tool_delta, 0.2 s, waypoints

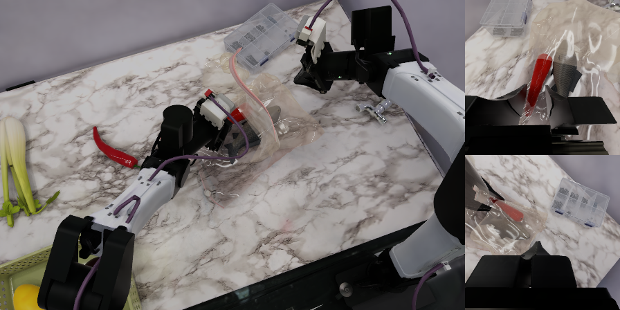R 150 609 402, -72 58 37, 43 -4 90, 0. L -36 700 331, 58 40 71, 75 8 -66, 44. Camera 743, -1 95 33, 100 1 0

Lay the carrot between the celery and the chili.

R496490501505499505500 L491503508500499500501
